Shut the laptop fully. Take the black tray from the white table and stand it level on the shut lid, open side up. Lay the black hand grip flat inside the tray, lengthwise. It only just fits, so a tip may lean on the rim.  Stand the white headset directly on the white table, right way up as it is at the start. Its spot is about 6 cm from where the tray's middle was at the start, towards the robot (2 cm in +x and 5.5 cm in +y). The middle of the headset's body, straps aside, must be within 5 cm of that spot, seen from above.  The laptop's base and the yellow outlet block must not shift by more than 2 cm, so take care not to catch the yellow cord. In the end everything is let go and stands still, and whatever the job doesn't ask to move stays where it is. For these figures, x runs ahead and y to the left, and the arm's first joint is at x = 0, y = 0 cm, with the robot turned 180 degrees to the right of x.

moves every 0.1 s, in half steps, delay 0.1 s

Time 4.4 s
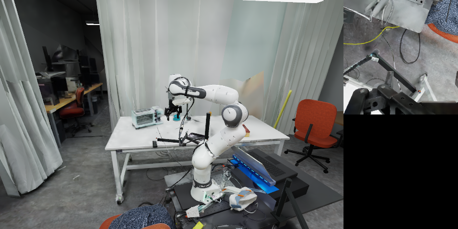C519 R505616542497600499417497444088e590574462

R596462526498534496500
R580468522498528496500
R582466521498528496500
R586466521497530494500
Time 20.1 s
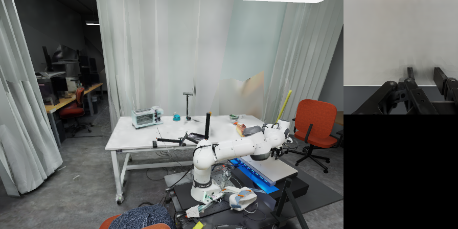C519 R720705544500600500463500593035e629622467

R498522498
R498522498
R498522500
R498522500
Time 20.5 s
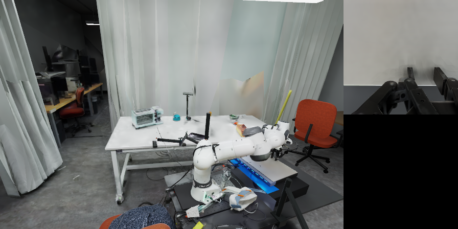C519 R720707544500600500463500593035e629623467

R498522500
R498522500
R498522500
R498522500
R500500500
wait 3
R467466511502508500500
R435430522502516500500
R404396530504522500500
R380374530502526500500
R396402509500522502500
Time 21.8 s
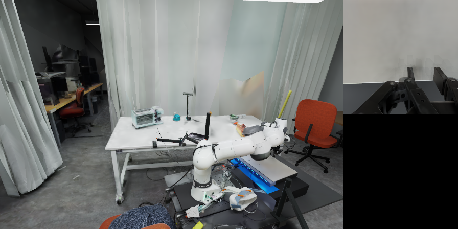C519 R715697551501600504469496595035e627618465

R389406501498522504500
R381408500497524506500
R367398506499528506500
R358386508497530506500
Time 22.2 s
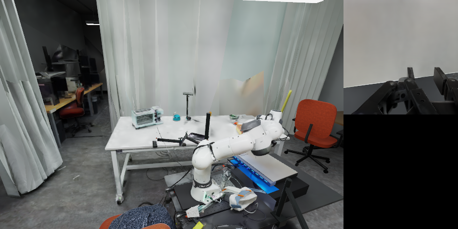C519 R703683556502600507478494597035e622607461

R355384505495532506500
R355386503493532505500
R355390499491532505500
R355394499491532505500
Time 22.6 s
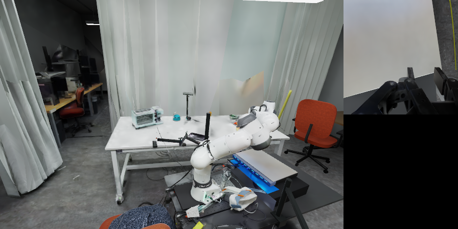C519 R687663563502599511491490599035e615596458

R358396497491532505500
R360400498491532505500
R361402498491532505500
R363406500489532505500
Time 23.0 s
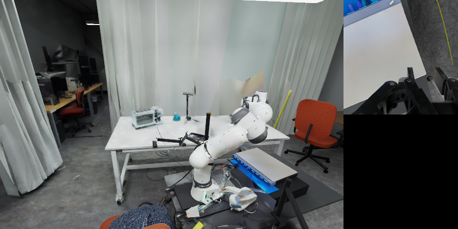C519 R670644568503599513504487599035e605586457

R365408500489534505500
R367410502489534505500
R369414505489534505500
R369418505489534505500
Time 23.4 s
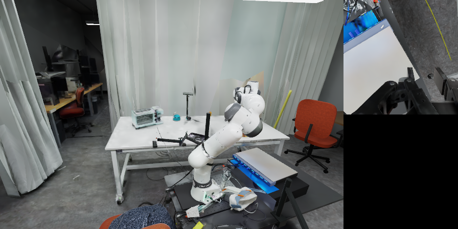C519 R656628572504599514515485598035e598579458

R381436506489530505500
R393452507489528505500
R401464508491526505500
R428486497489520505500
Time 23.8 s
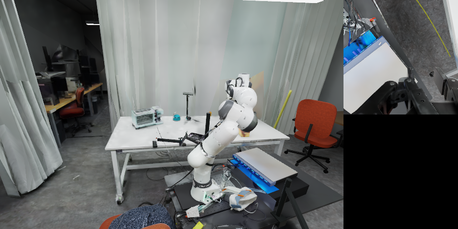C519 R639614578506599515527484595035e590574460

R428494499489520507500
R421498504489520507500
R408494513491522507500
R423500504489518505500
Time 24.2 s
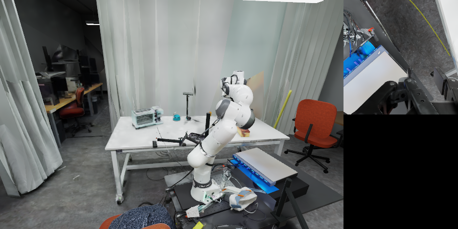C519 R631611582506598516532483593035e587572461

R421508508489518505500
R418514512489520505500
R407516521489522507500
R420520514489518505500
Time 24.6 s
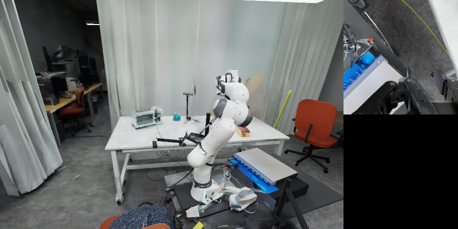C519 R620607587506598517538482591035e583570464

R418522520489518505500
R415524525491520505500
R406524533493520505500
R421524528493518505500
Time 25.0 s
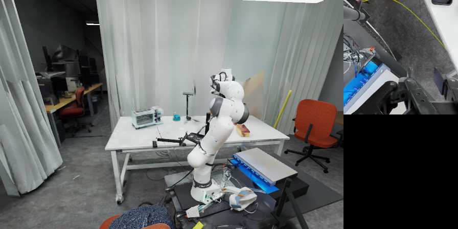C519 R609607592507598516543482589035e580568467

R419524530493518505500
R418524534495520506500
R410520539495520506500
R424520530494518503500
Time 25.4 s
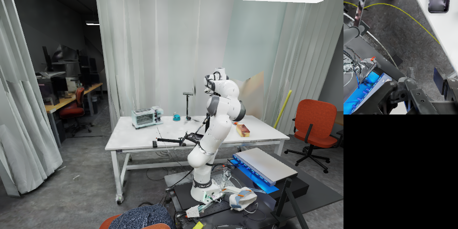C519 R598606598507598517547482586035e576567471

R422522532494518503500
R420522534494520503500
R412522539495522506500
R428524531494518503500
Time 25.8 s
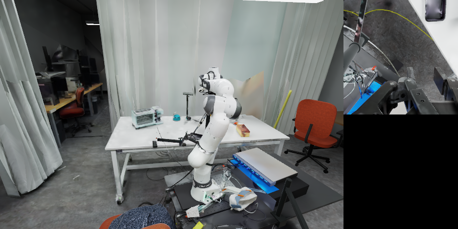C519 R589606603507598518551481584035e572566474

R430532535494518503500
R431540541494518503500
R429546545494518503500
R432560551494518503500
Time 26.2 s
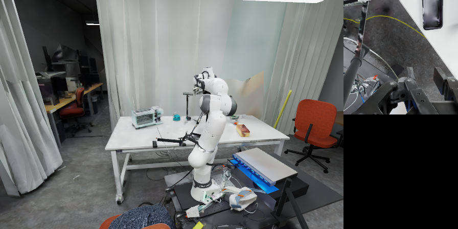C519 R579606610507598519554480582035e567565479

R438572556494516501500
R450576553494516501500
R464588553492514501500
R475596552492514501500
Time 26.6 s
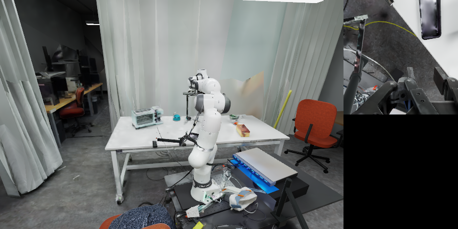C519 R568612619508598520556478580035e558565486

R482604554492512499500
R488612553492508499500
R492616554492506499500
R499622552492504499500
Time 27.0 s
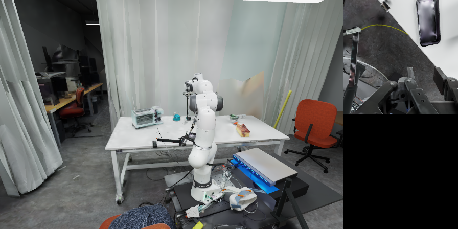C519 R564621627509597521557477579035e551566493

R508606537492504499500
R512608535492504499500
R512612537492504501500
R510620541492504503500
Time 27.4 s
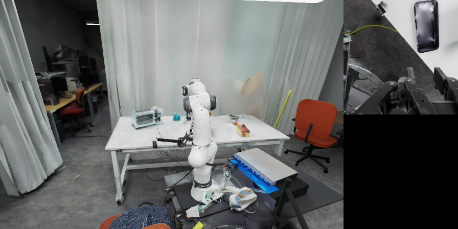C519 R562632636511597522555475580035e543569501

R513608533492506503500
R512612535492506501500
R512614539492506501500
R509620545492506501500
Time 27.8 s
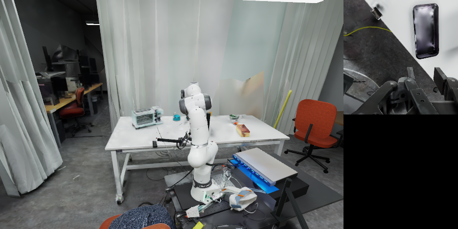C519 R561640641512597523554475580035e538572507

R514608536492506501500
R516612538492506501500
R516616540492506503500
R515622546492506503500
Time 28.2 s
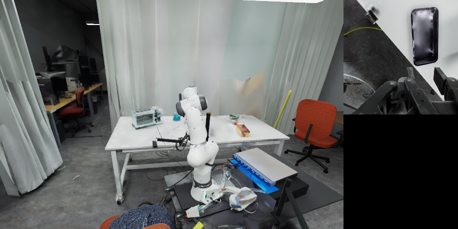C519 R559651649513596523552473581035e532578515

R518610536492506503500
R522616536492506503500
R522622536492506503500
R522630540493506505500
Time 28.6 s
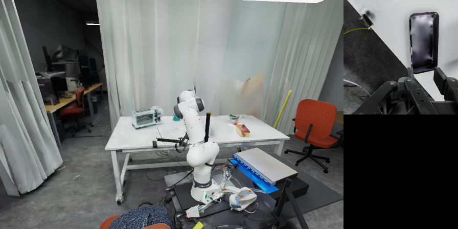C519 R557660655514596523550473582035e529583521

R525616531493508505500
R529622527491508505500
R532626523491508505500
R534634526493508507500
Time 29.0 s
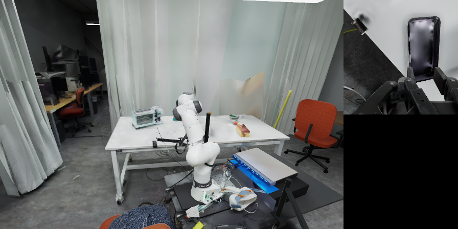C519 R556670661515596524549472582035e528590528

R534618518493510507500
R539624514493510507500
R541630512493510507500
R541636510493510509500
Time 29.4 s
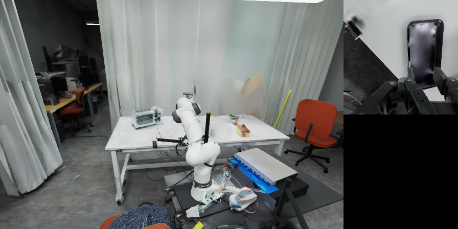C519 R557681665516596524549471583035e527596533

R542626506491510509500
R544620503491510507500
R542608500493510507500
R540602498493510509500
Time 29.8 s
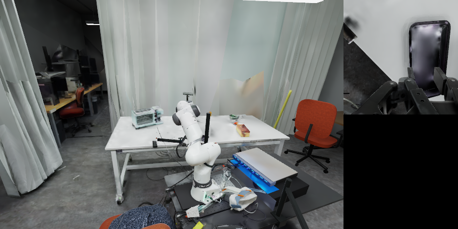C519 R558692668517596523548472583035e527603538

R539596496493510509500
R539588492493510509500
R539582490493510509500
R537578488493510511500
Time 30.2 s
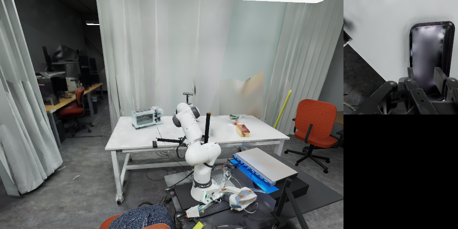C519 R559699670517596523548471583035e527607540

R537576488495512512500
R537576488495512512500
R538576486493512509500
R536572484493510509500
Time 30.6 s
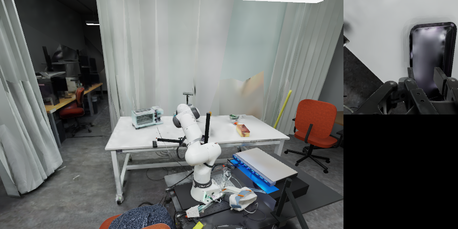C519 R559702671517596524548471583035e527609542

R536566484493510509500
R536562482493512511500
R536558482493512511500
R536556480493512511500
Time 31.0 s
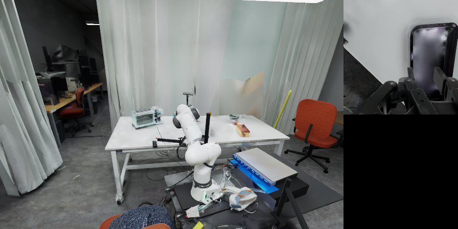C519 R559703672517596524548471583035e528610542

R536556480493512511500
R534550479493510509500
R524534484495506506500
R507516491
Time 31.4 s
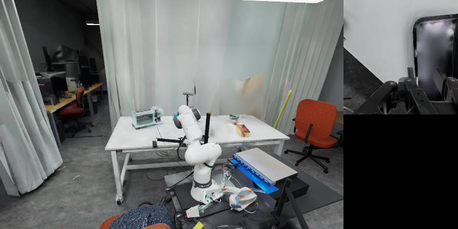C519 R564710669514597520553475581035e530612544

R494500495
R488494499
R492492497
R494494497
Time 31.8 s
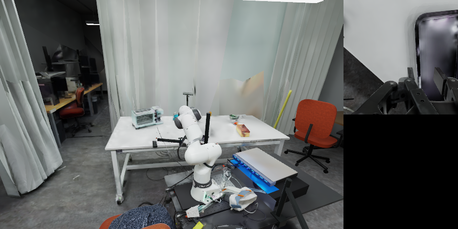C519 R564711670513597520553476581035e531613544

R498494496
R501494494
R503494494
R505496494
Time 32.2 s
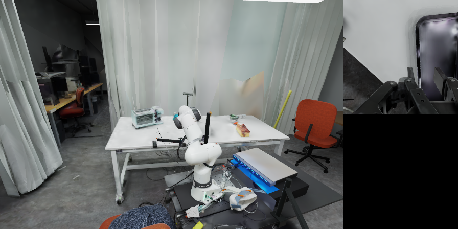C519 R563710670513597521553476582035e530613544

R505498494
R503500492
R501502492
R501502492
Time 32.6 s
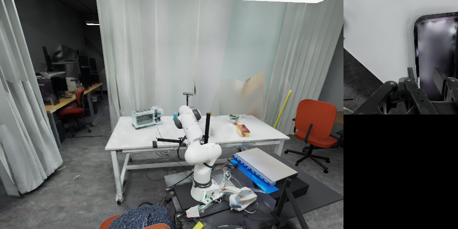C519 R564710670513597521553475581035e530612544

R501502494
R500500496
hold
hold
